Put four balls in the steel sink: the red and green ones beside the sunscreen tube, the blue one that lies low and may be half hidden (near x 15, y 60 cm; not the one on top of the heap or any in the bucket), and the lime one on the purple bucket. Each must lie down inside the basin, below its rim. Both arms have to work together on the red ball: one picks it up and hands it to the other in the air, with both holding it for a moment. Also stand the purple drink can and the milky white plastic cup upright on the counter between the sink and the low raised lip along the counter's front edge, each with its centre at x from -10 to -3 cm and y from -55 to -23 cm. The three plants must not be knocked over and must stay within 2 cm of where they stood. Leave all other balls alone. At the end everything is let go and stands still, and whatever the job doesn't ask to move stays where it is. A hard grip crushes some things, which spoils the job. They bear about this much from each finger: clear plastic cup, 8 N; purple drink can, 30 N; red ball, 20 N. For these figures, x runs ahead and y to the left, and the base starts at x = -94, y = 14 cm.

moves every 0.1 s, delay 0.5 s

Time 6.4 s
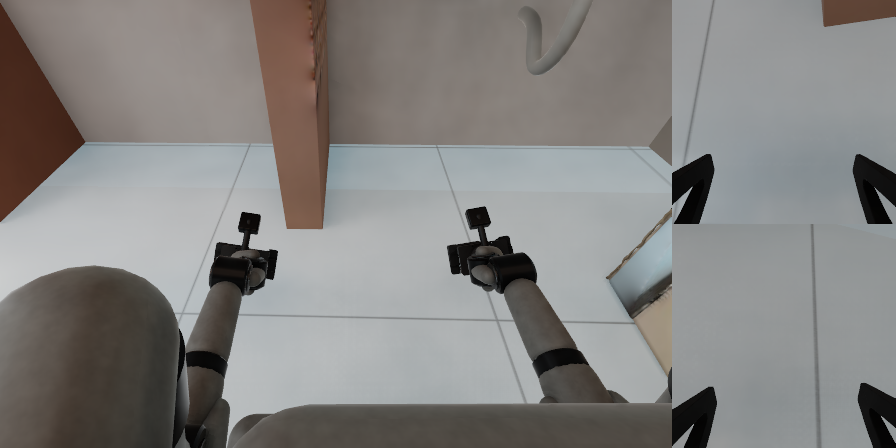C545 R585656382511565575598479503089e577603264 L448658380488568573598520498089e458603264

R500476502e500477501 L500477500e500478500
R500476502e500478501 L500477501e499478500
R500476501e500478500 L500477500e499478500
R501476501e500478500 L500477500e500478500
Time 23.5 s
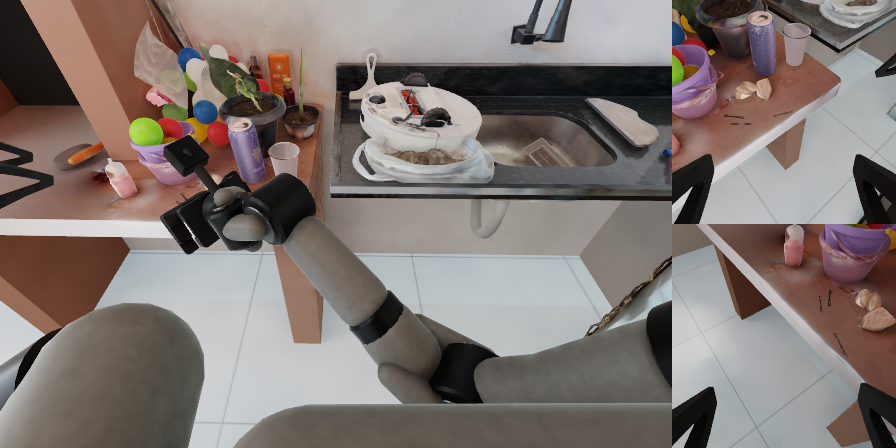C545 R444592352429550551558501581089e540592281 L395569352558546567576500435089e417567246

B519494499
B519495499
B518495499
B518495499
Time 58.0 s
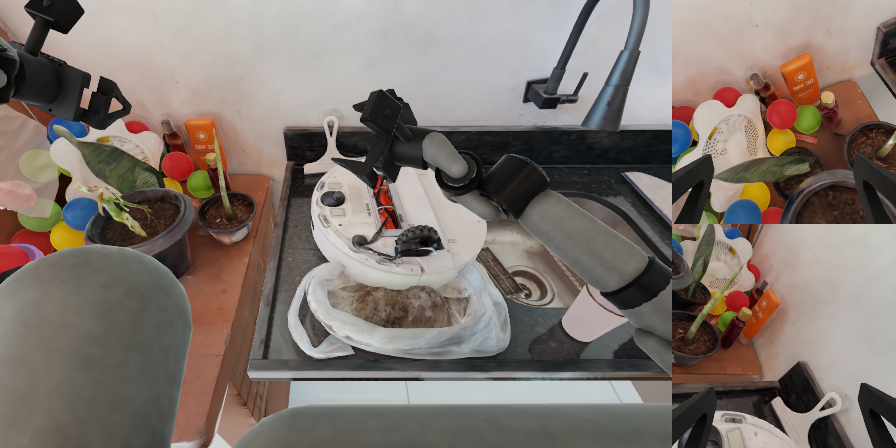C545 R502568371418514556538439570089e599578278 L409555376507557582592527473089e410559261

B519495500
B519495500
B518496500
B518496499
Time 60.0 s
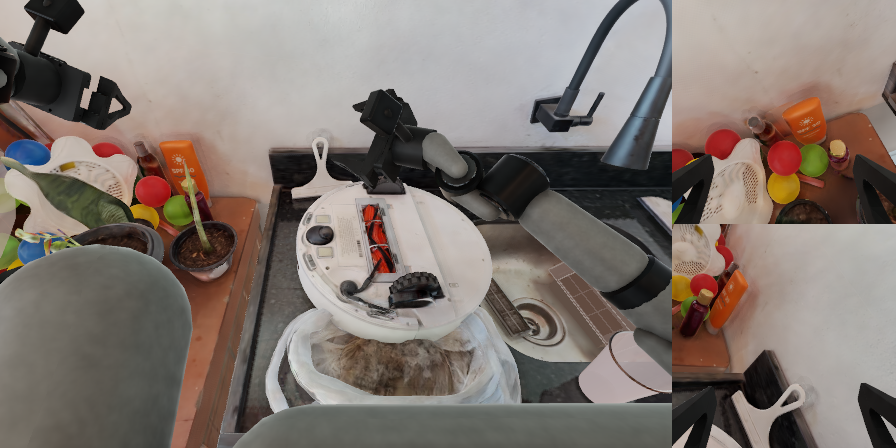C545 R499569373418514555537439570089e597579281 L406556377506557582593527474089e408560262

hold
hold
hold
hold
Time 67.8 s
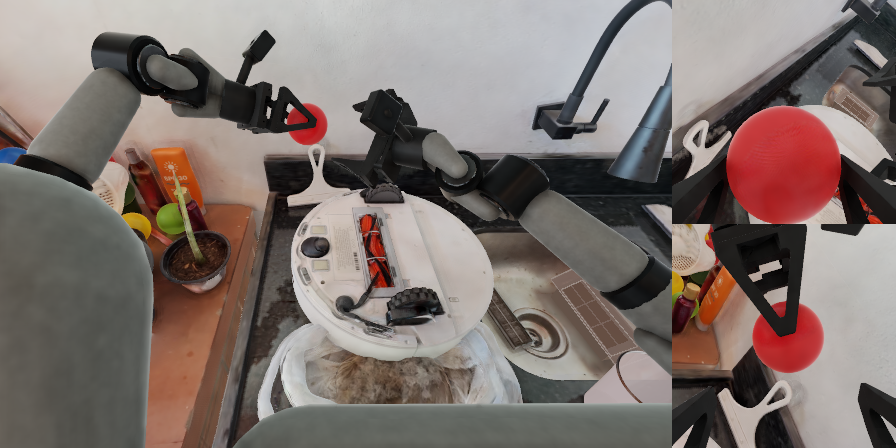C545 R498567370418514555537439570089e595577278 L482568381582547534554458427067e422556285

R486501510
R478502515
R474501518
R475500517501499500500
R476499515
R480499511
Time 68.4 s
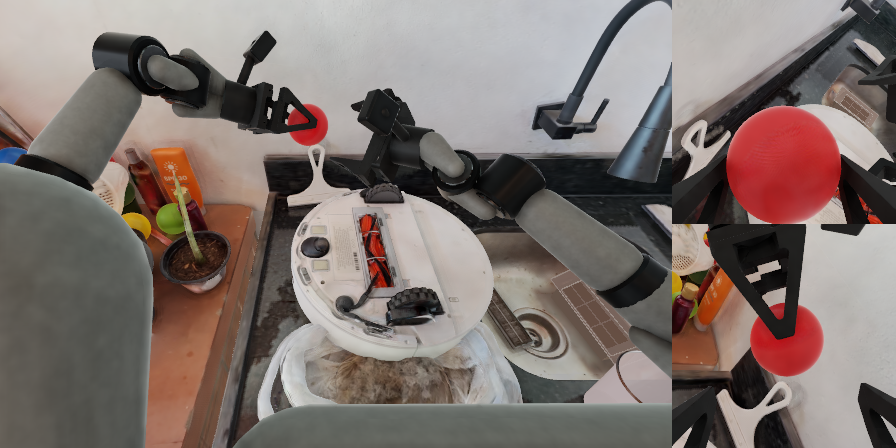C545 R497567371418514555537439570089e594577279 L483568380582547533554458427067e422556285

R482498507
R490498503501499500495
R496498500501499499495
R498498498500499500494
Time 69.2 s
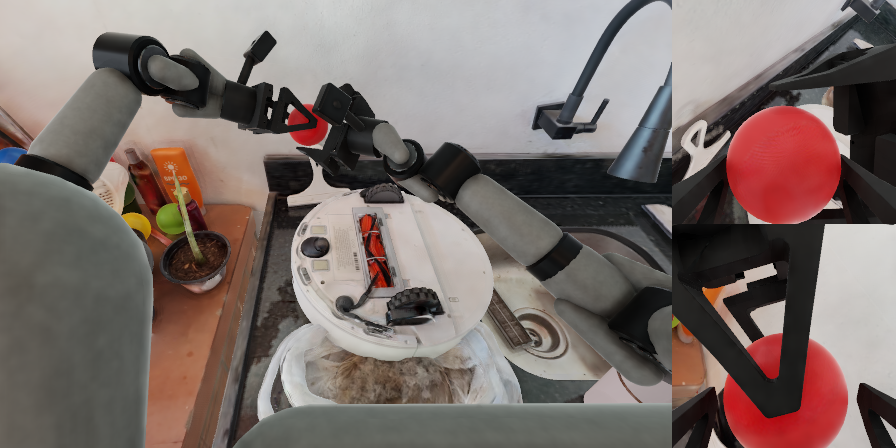C545 R483569381418513556537439569086e580578289 L483568380582547533554458427067e422556285

R499499499500499500494
R499499499500499500494
R500499499500500500494
R500499500500500500495
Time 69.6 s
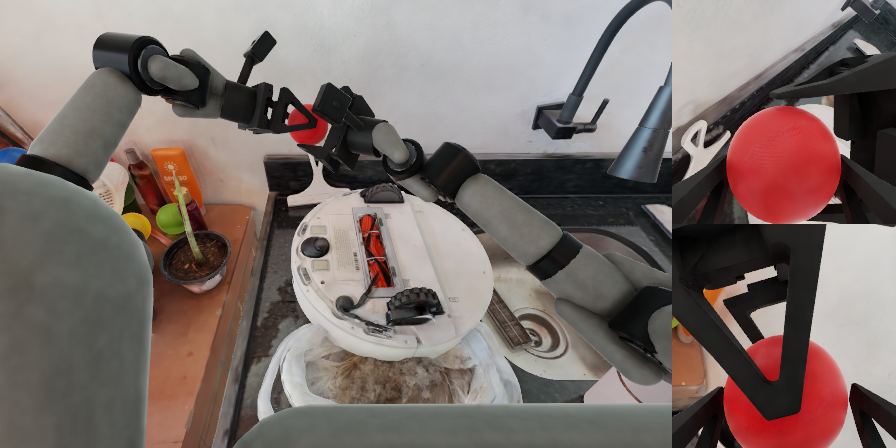C545 R483569381418514556537438569076e580578289 L483568380582547533554458427067e422556285

R500500500500500500495
hold
R500499500500500500507
hold
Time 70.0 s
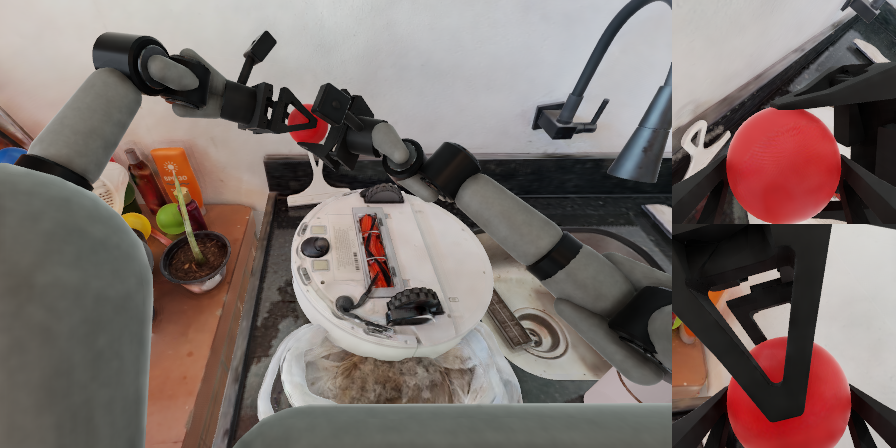C545 R482569381418514555536438570069e580578289 L483568380582547533554458427067e422556285

hold
hold
L500499500500500500517
L500499500500500500517
L500499500500500500511
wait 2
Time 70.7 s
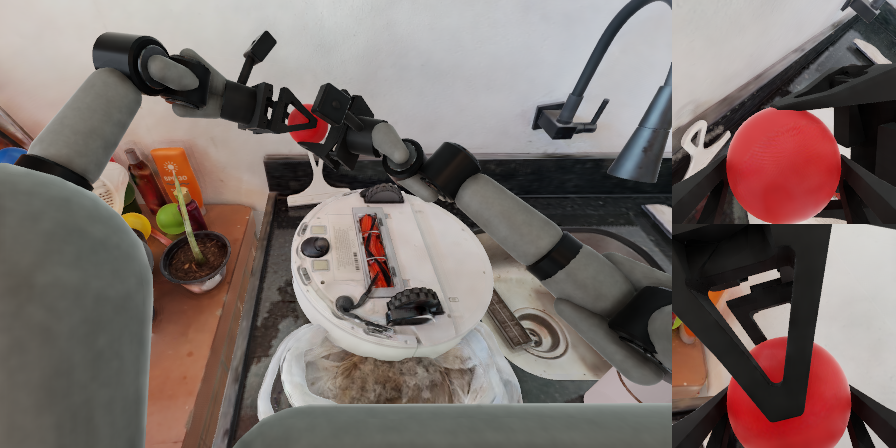C545 R482569381418514555536438570067e580578289 L483568380582547533554458427067e422556285

hold
hold
R503498499501501498500 L490494496500500501500
R506499497502502497500 L481489492500500503500
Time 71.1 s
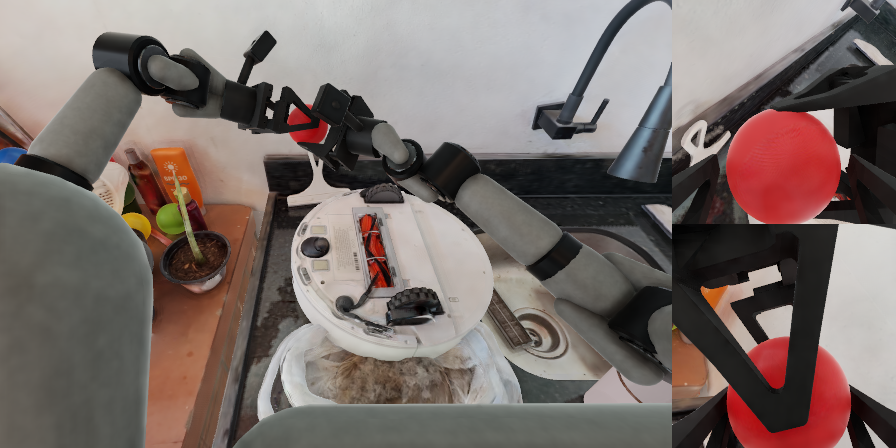C545 R482569381418514555536438570067e581578289 L483568380582547533554458427082e421555284

R513499493503503493500 L465495495499500512500
R521502493504506489500 L456504498498500520500
R535505491507508484500 L443515502498498523500
R544508488508510481500 L434522503497498522500
R556515490508511480500 L429527503498497521500
R561518491508511480500 L431528501498497520500
R568521493507511481500 L433530497498498519500
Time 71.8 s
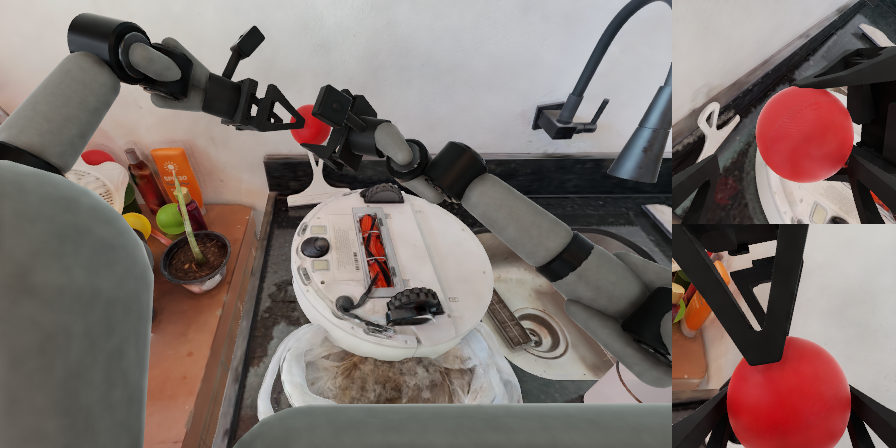C545 R486568378421518558533433566067e586575287 L472568378574559531558466426082e418548282

R570524493506511483500 L434531494498499519500
R571524493505511485500 L437535491498500518500
R570522492504511487500e526456472 L438540490498500518500
R568523489501510489500e521451475 L448544493499501516500
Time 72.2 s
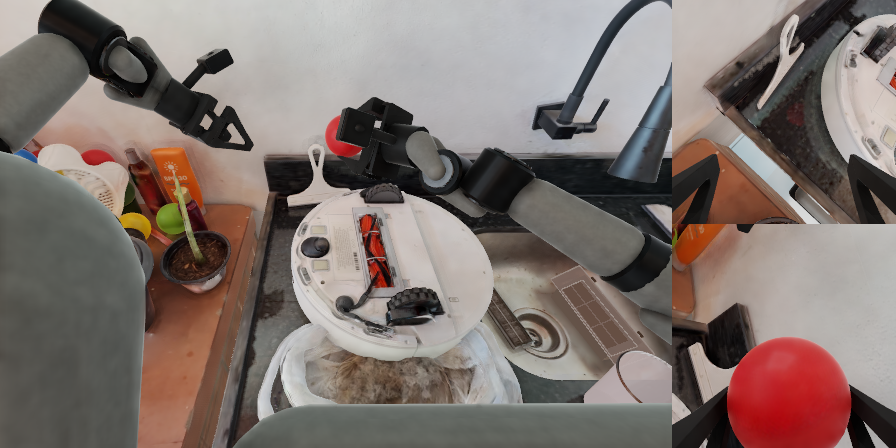C545 R505572373435528570521418553067e600567279 L446580379552580530568482429082e415538279

R567523487499510490500 L457547495499502515500
R565523485497511492500 L472536500500502510500
R563526483495511494500 L484525503501502506500
R561529483493511495500 L495512504502502503500
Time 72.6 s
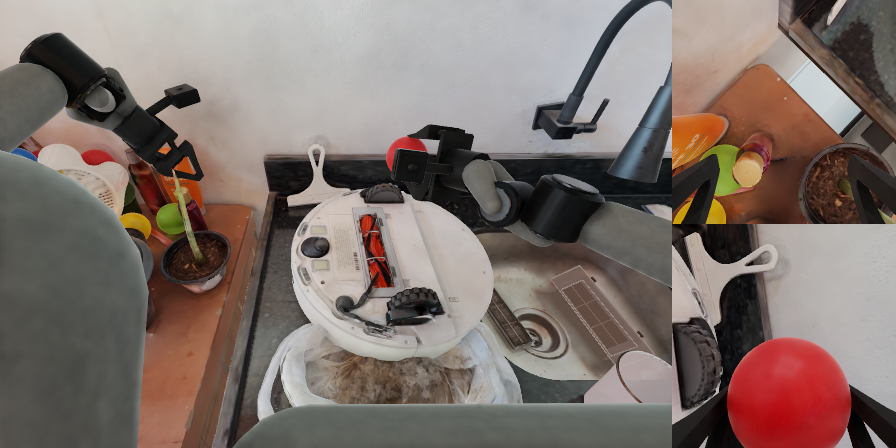C545 R532581371453534581511411544067e612554268 L420593377529591529570500429082e413537276

R561533484490511496500 L499504503
R559541486487512497500 L500500502
R555545488486512498500 L500499502
R547551491485511500500 L500499502
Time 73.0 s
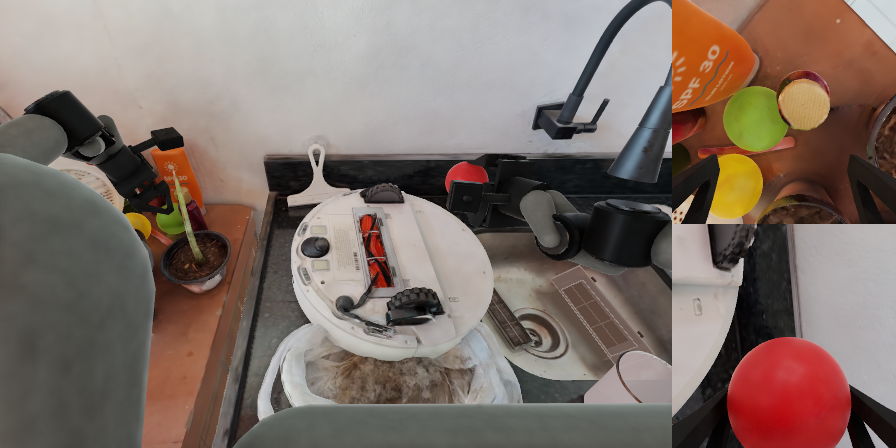C545 R558591365469542586507411546067e618538260 L407608375515595526567510426082e413540276

R543557493483511500500 L499500502
R536560496482511501500
R530560499483512501500
R525559501484512500500
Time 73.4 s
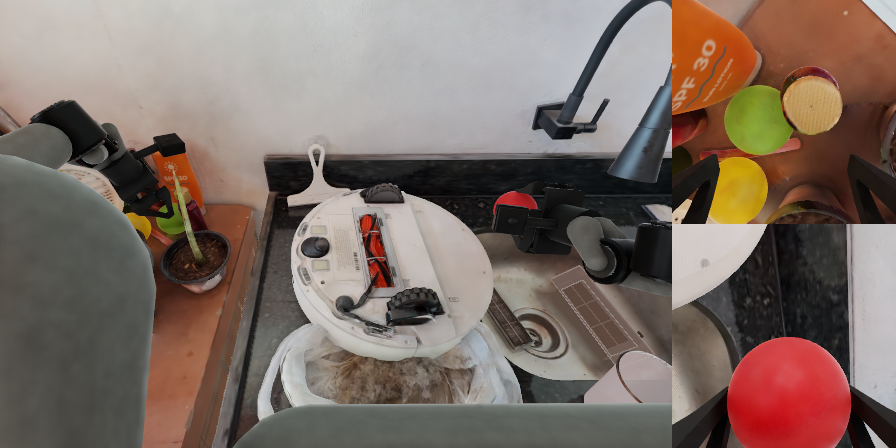C545 R581605361485555582512419557067e619533257 L406609375515595527566511426082e413542276

R519558500484511500500
R511547501487510500500e487535514
R508537502489508499500e487528515
R504525504492506499500
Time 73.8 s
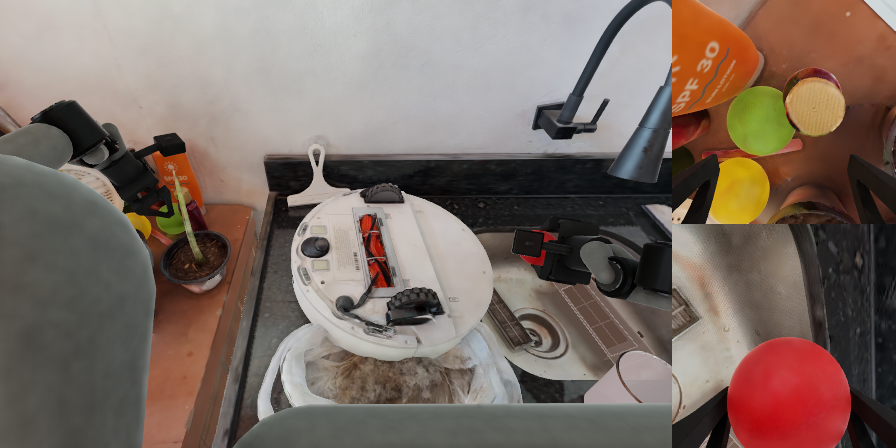C545 R598629358497574567522435573067e618542259 L406609376514595527567511426082e413542276

R504519504494505499500
R503508504497503499500
R503500503
R503496503
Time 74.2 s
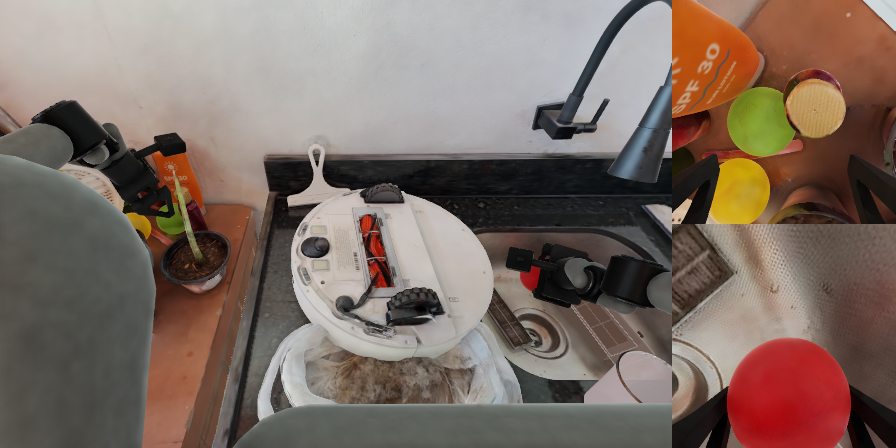C545 R605651357506586550531451581067e614557263 L406609376514595528566512426082e413542276

R503497502
R503498501
R503498501
R502498501
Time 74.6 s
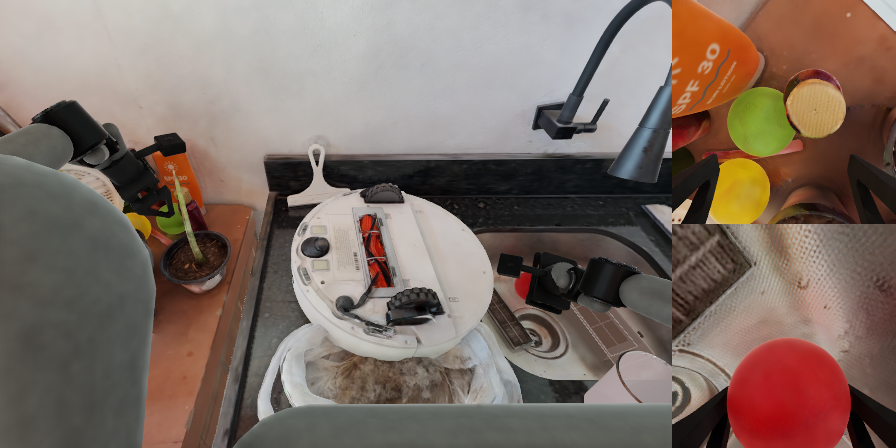C545 R605656358508589545534455583067e611562266 L406609376514595528566512426082e413542276

hold
hold
hold
R500499500500500500516 L495507503501502502500
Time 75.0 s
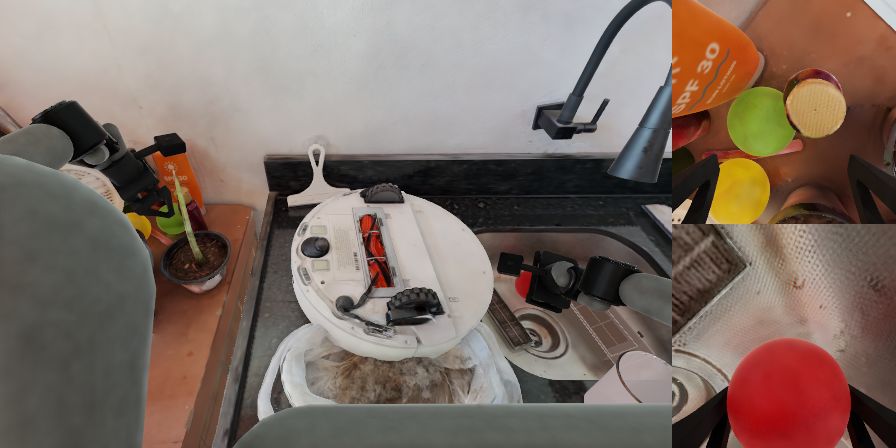C545 R605656358508589545534455582067e611562266 L406609376514595528566512426082e413542276

R500499500500500500516 L490515506502503503500
R500499500500500500510 L490523508503505503500
L492525510505507503500
L498524510504506501500
L503524509502503500500
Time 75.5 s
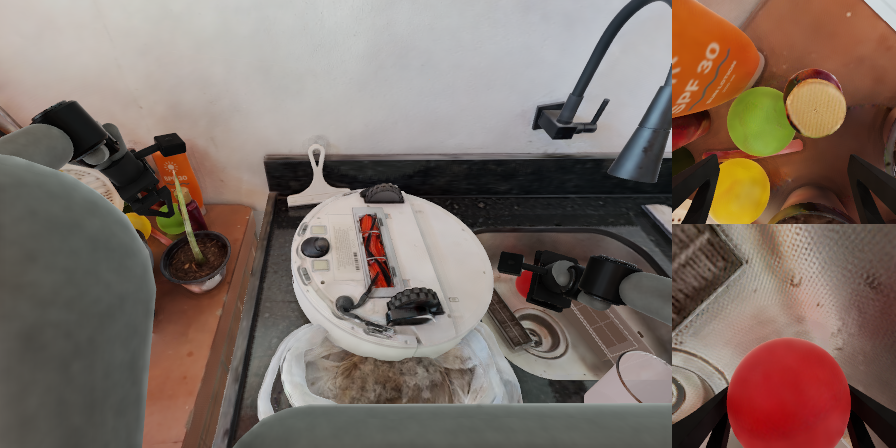C545 R605655358509589545534455582073e611562266 L405610376513595528565513425082e414543277

L505519508
L506514508
L503505505500500500495
L502499503500500500495
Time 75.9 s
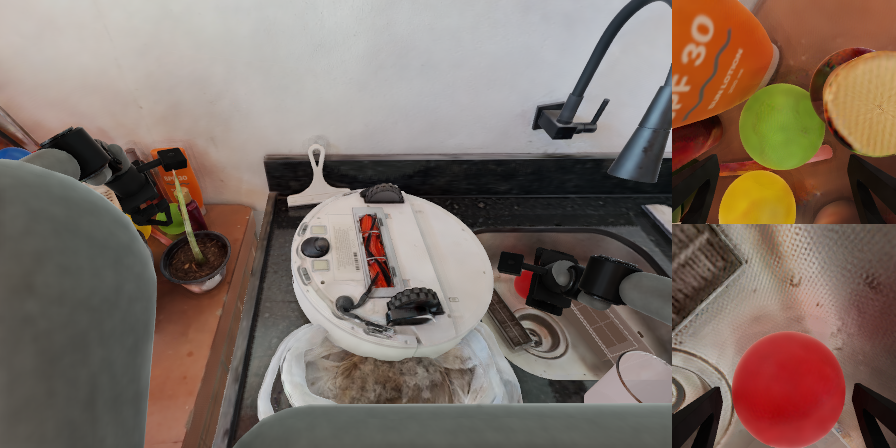C545 R605655358509589545534455582082e611562266 L402619379511594532559520422082e416548279

L500497501500500500494
L500497501500500500494
L500497501500500500494
L500497500500500499494
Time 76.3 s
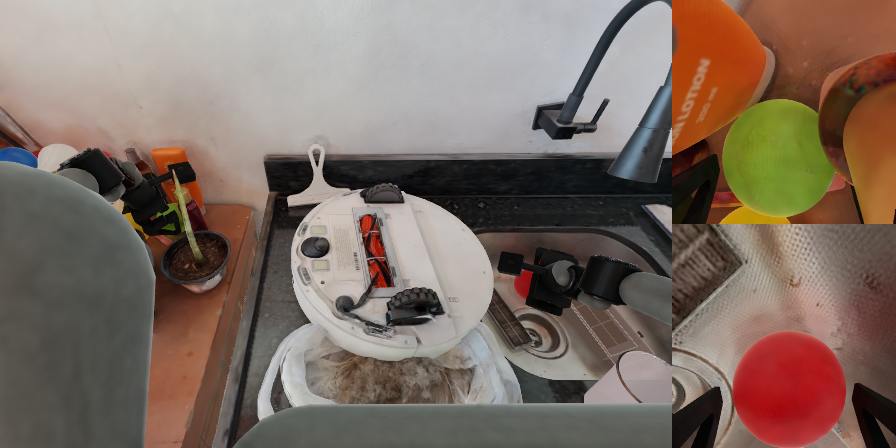C545 R606655358509589545534455582082e611562266 L403627382512594532557520421082e419553282

L500497501500500499494
L499497501500500500494
L500498500
L501498500
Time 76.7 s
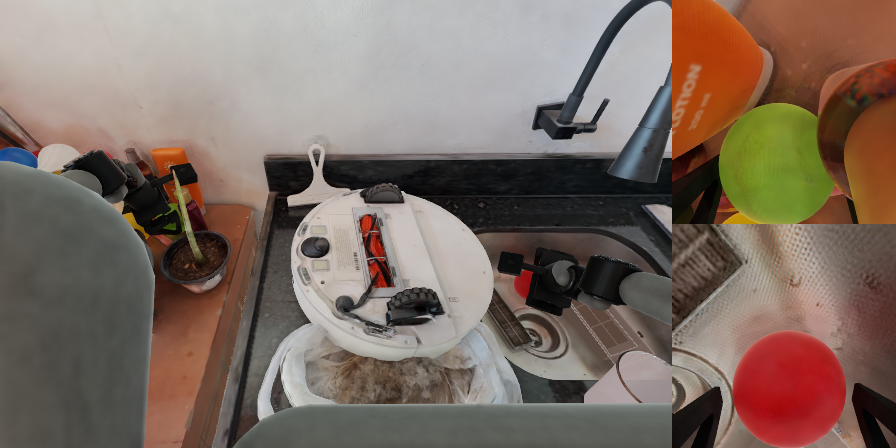C545 R606655358509589545534455582082e611562266 L403628382511594532557520420072e420553282

hold
R500487497 L500498499500500500495
R499474494 L499497499501500501507
R493455490504495504500 L497493498502501502500
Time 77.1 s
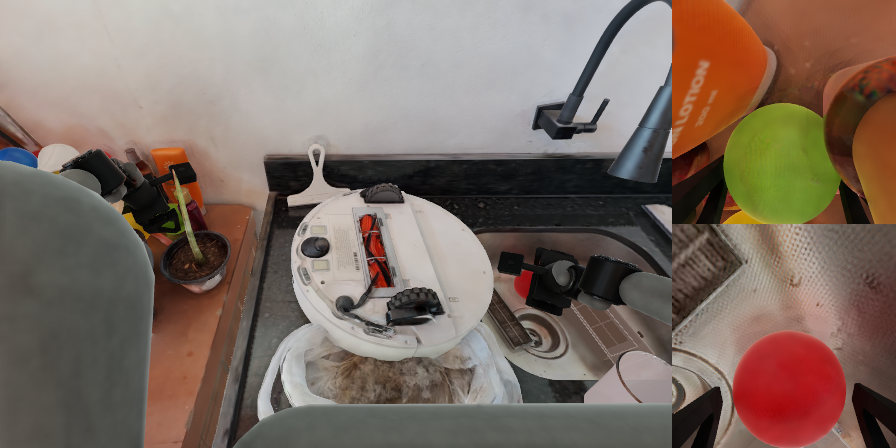C545 R606655358509589545534455582082e612561266 L403627382511594533557521421067e420553283

R490445486508490507500 L492489496502501503500
R481440484510488509500 L484472494500499503500
R476440484511490510500 L480457493499497503500
R467440486512490511508 L485437492498496499500
R466441488512491512508 L493426491497494496500
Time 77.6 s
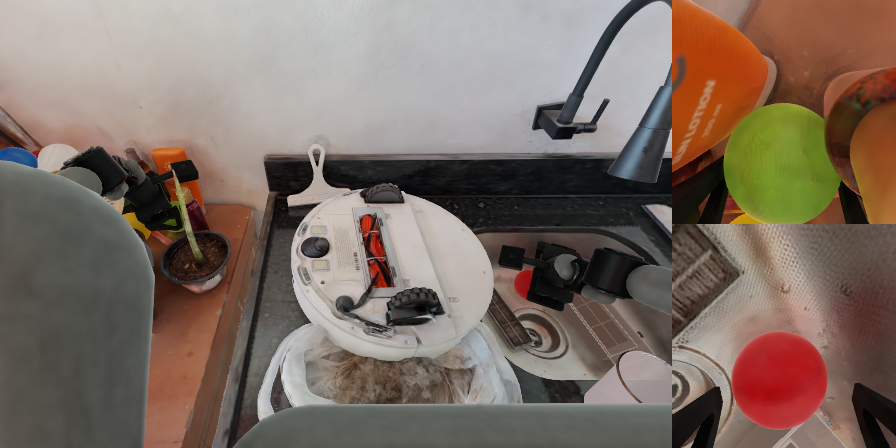C545 R603646357504588547534454582082e614553263 L404625383512593534556522420066e419552282

R461443490512492513505 L517435491497494490500
R457445492513493514500 L540448491498495484500
R449451497513492516500 L558467494499497480500
R445456501513492517500 L564479498500498479500
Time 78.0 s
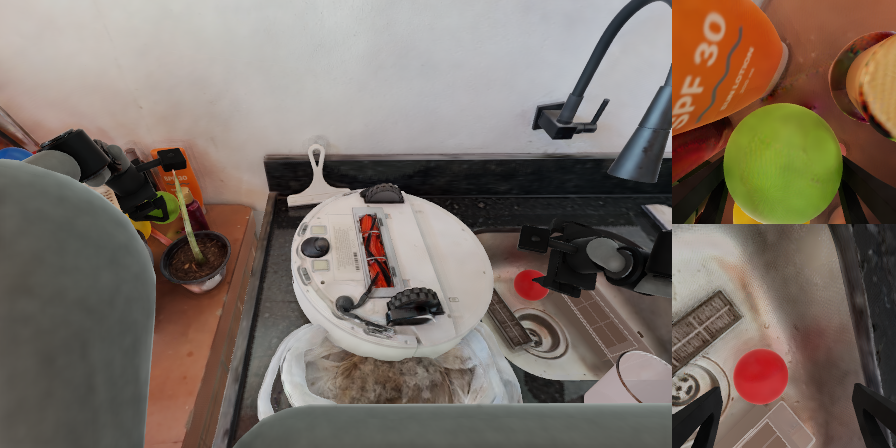C545 R591621352483578560528446579085e618531257 L400610380510594533558521421066e415544278

R439464505512492517500 L566484502500499479500
R433469507511491517500 L566487504500499480500
R430472511509491516500 L570486505501499479500
R430472514508491514500 L573486503500499479500e506526510
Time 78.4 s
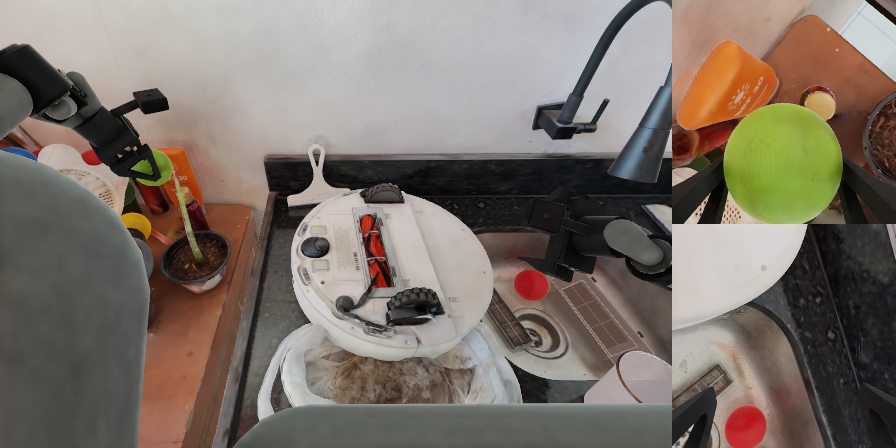C545 R573599350461561569531438572089e617519253 L415588378528591531566505425066e412535275

R431475516506491511500 L569484501500499479500e508529511
R431476517505491511500e488543532 L570483501500499478500
R433472521504490511500e482539537 L564485499498499480500
R436467525504490510500 L558483499499500481500
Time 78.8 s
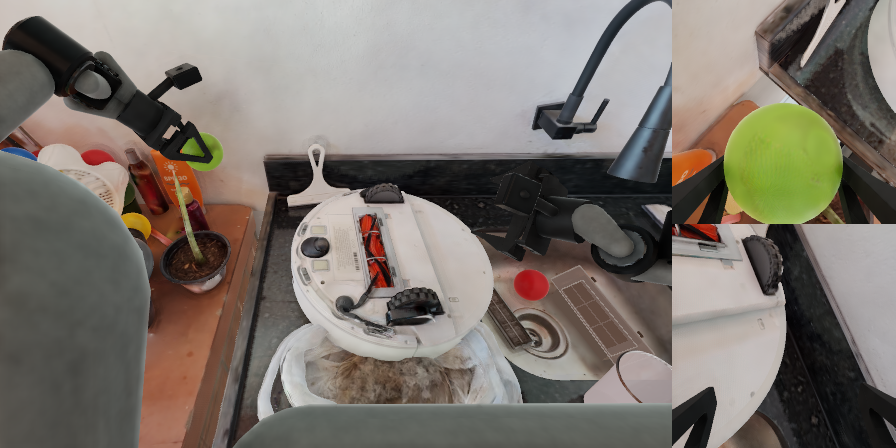C545 R552588352444543571536435567089e617524256 L438581379551580532566488426066e413537276

R442465525504491509500 L541486500500500486500
R446471521503491509500 L528492499499500490500
R461479517502493507500 L512497500499499496500
R472483511502495505500 L504499500
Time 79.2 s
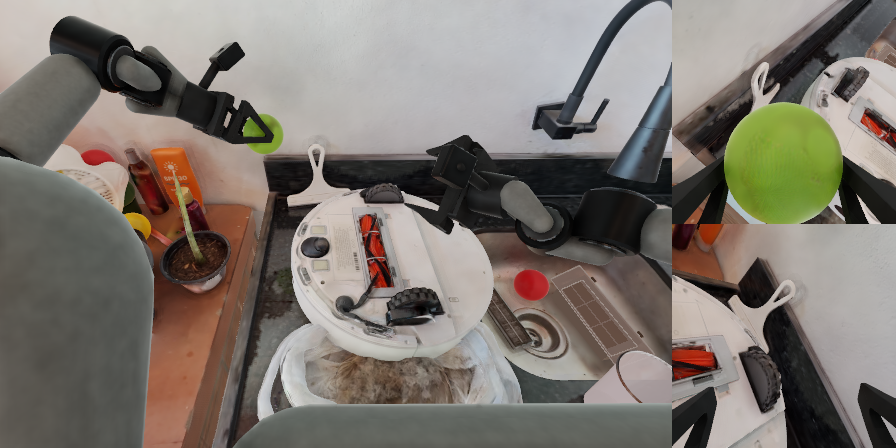C545 R521579360429527565537437568089e613544268 L469572380574558534560467427066e417548281

R486490504501497503500
R496495502
R499497500
R499497500
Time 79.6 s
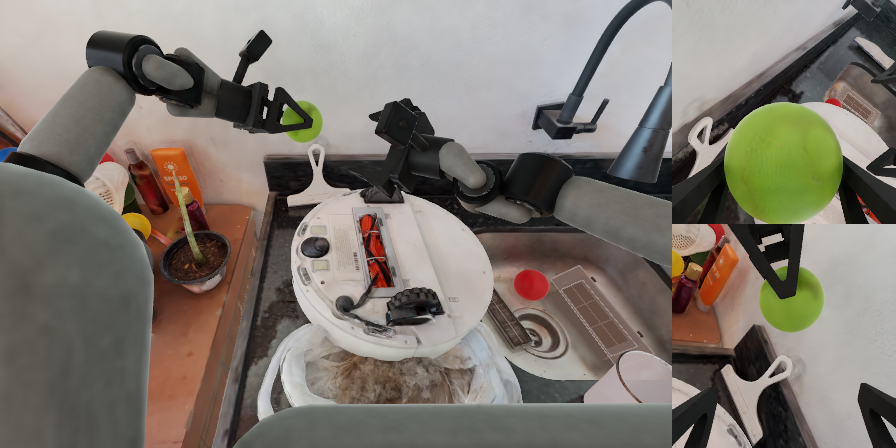C545 R501568369419516557537438569089e605555280 L482568380582547533554458427066e421555284

R499497499
R499497499
R500498500
hold
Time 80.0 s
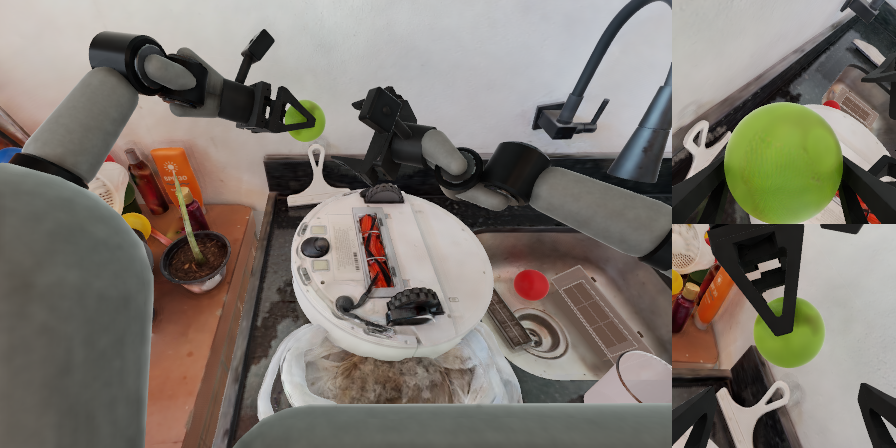C545 R498566370418514555536438570089e601558283 L482568380582547534554459427066e421555284

hold
hold
hold
R492500505
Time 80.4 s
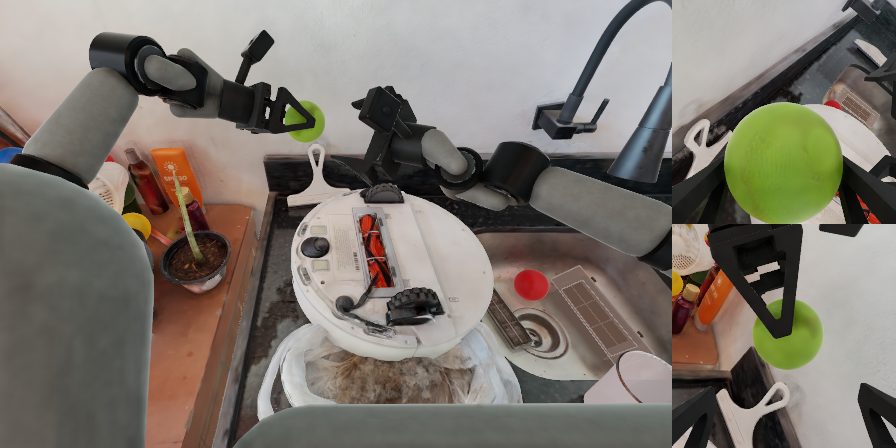C545 R498566370418514555536438570089e601558283 L482568380582547534554459427066e421555284

R485501510
R476502514
R472504517
R472506516
R474505514
R479504511
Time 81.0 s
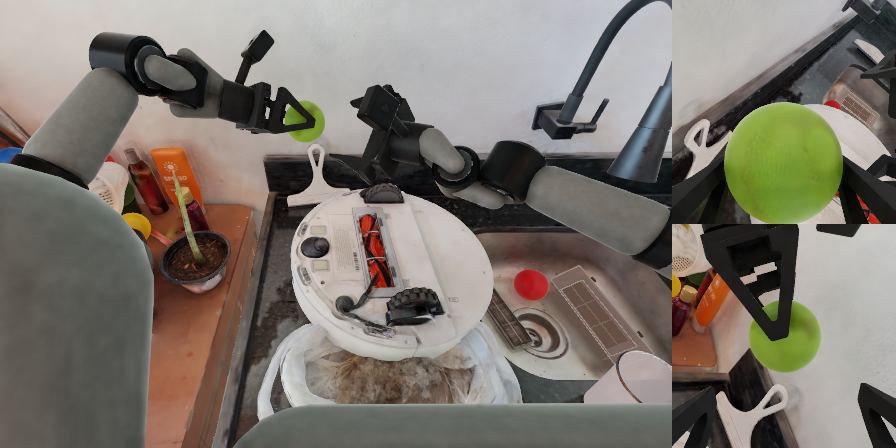C545 R495565372417512555537438569089e598560286 L482568380581547534554459427066e421555284

R482504508
R490503504500500499495
R496503500500500499495
R499503499499500498494
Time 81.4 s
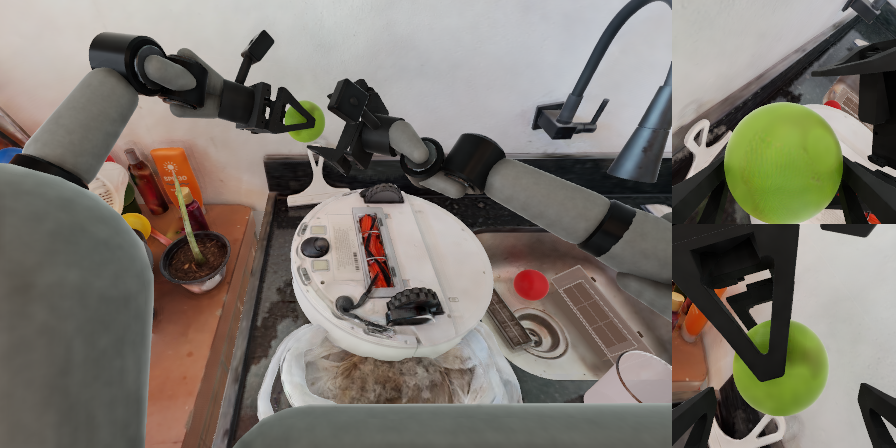C545 R486566379418512555537438569089e589563292 L482568380581547534554459427066e421555284

R499503499499500498494
R500503499499501499494
R500504499499501499494
R500502499500500499494
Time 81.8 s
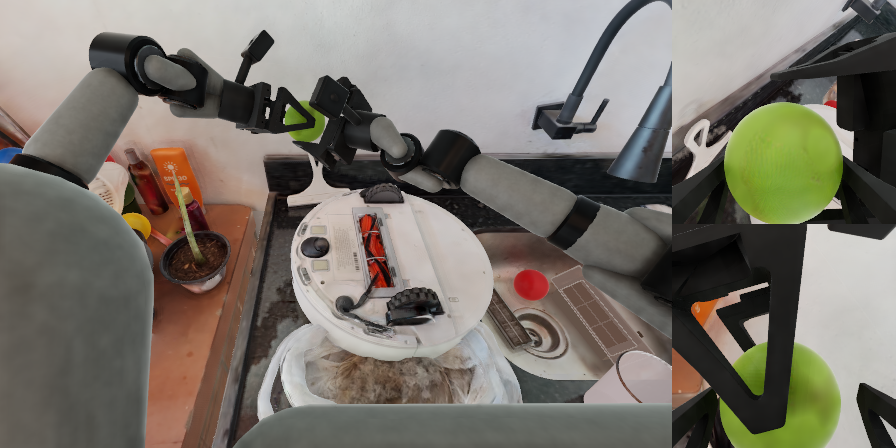C545 R481566382417512555537438569084e584564294 L482568380581547534554459427066e421555284

R500500499500500500494
R500500500500500500494
R500499500500500500494
R500499500500500500494
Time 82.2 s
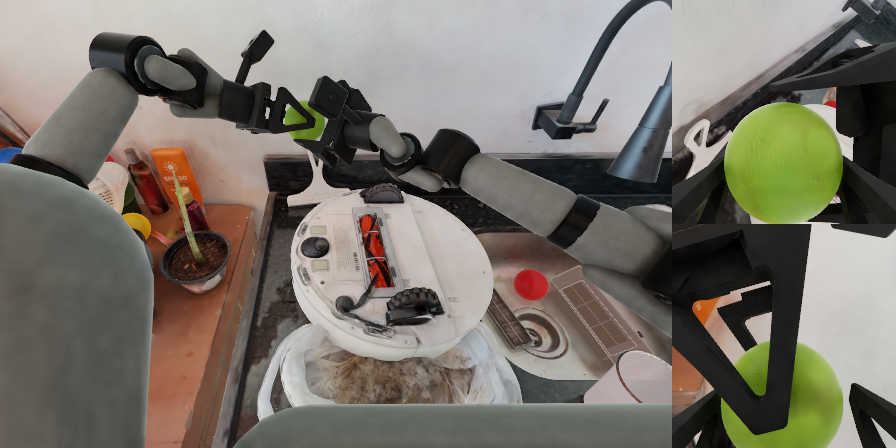C545 R481567382418513555537438569077e584564295 L482568380581547534554459427066e421555284

R501499500
R500498500
R500498500
hold
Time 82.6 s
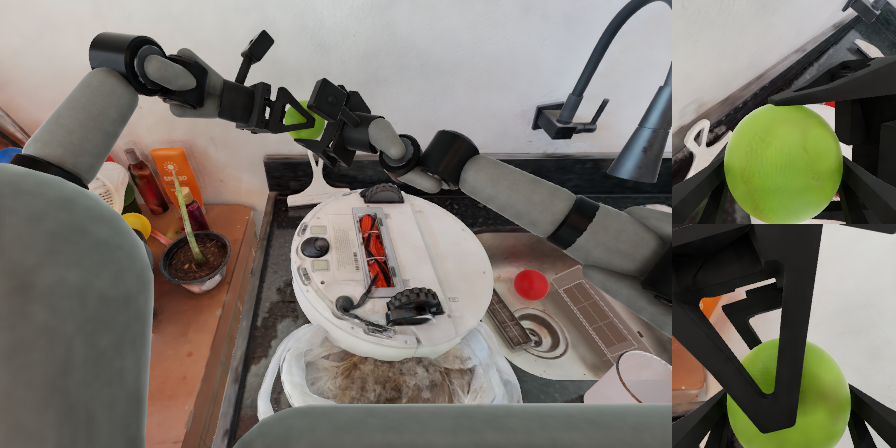C545 R481568381418514555536438570068e584564295 L482568380581547534554459427066e421555284

R500499500500500500507 L501499500500500500518
L501499500500500500518
L500499500500500500511
hold
hold
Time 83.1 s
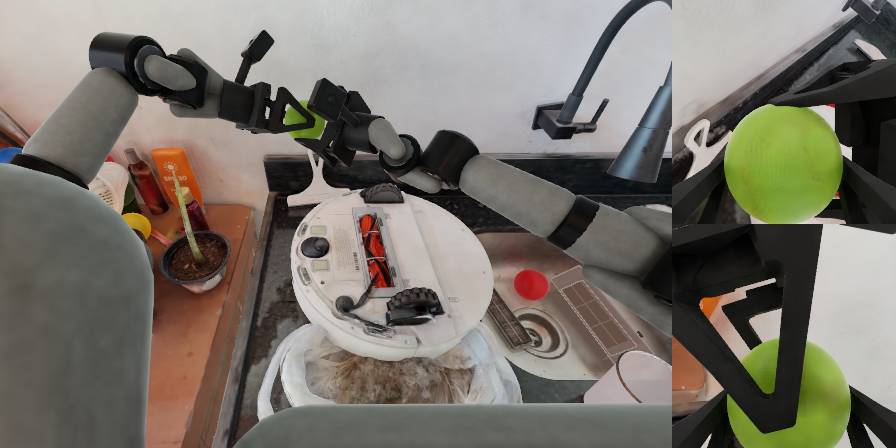C545 R481568381418514555536438570066e584564295 L482568380581547534554459427066e421555284

hold
hold
R504499498 L490494496
R508499496500501500500 L480489492
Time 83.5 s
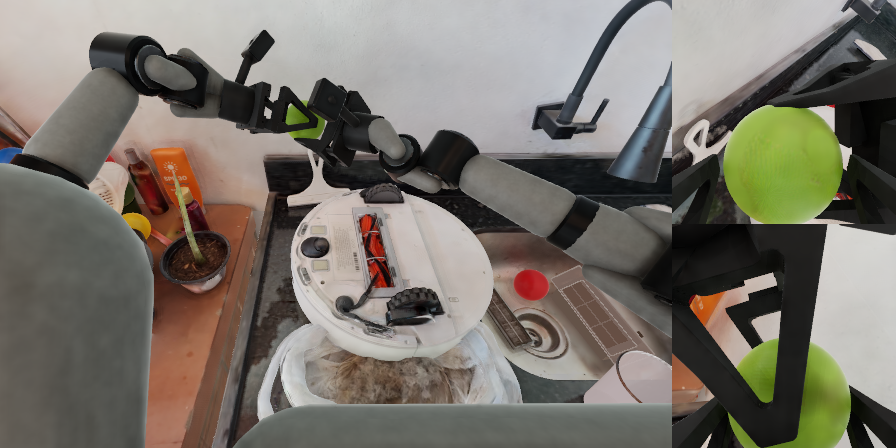C545 R481567381418514555536438570066e585564294 L482568380581547534554459427082e420555283

R518502491500503498500 L460485488503501504500
R528505488499505498500 L447486485506502508500
R544511481497507496500 L435491486507501511500
R557517475496509495500 L430497485506501512500
R565523475496510494500e545480459 L428503485505502512500
R566526477496510493500e540475458 L429505486505502512500
R566526478496510493500 L428507487504501513500
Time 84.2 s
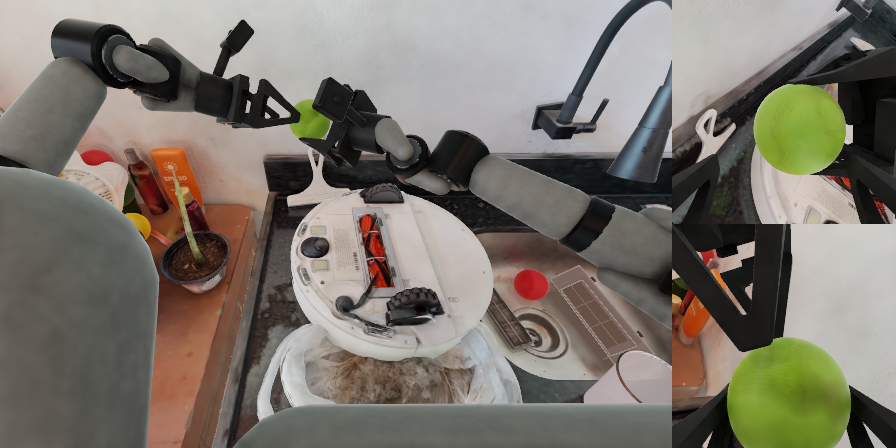C545 R486566378419514557537437568066e591562290 L470562376581548534554464424082e415550277

R566523478496510493500 L427509486502501514500
R565521479495510493500 L428511486501502514500
R565521479494509493500 L428510486502502514500e497492490
R565520480493508493500 L430511484502502515500e498495491
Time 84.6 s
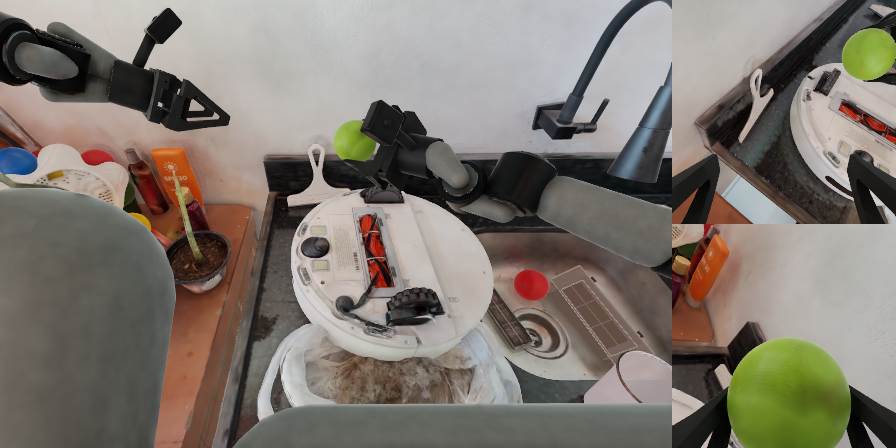C545 R505572368426521564540437567066e605555279 L446560371575555537556478420082e407541267

R566522481492508493500 L432514482501503515500
R565524481491508492500 L433518479500503515500
R565526482489508491500 L433516479502502515500
R565530484487508490500 L436520476503503517500
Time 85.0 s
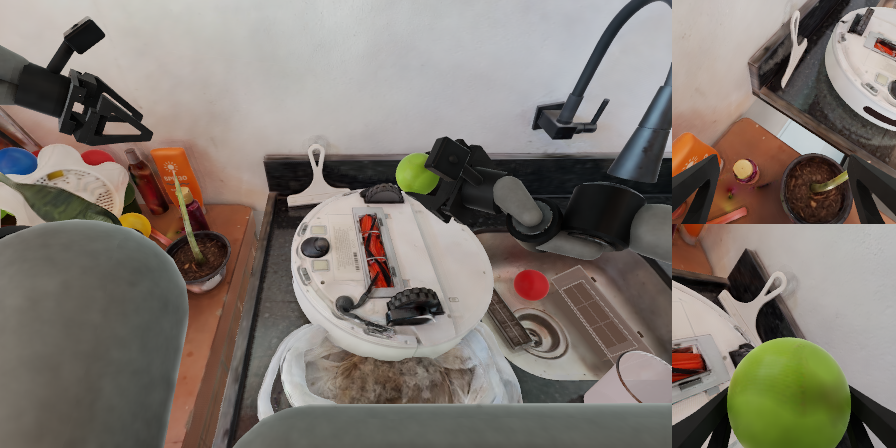C545 R534582358439533572543438565066e616538263 L414562366564566540556496417082e404534259

R562532484485507490500 L438523474502503517500
R556539484484507490500 L444535469501504517500
R552545484483507490500 L449539467503506518500
R546554484481508490500 L464542468503509516500
